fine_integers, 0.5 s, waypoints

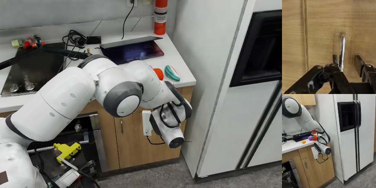R 624 334 97, 21 95 -23, 3 23 97, 35. Camera 174 -439 960, 32 67 -67, 90 -43 0
62359,33427,9681,2334,23448,18575,3519

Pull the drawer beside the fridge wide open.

62846,33589,9097,2662,23790,18207,21
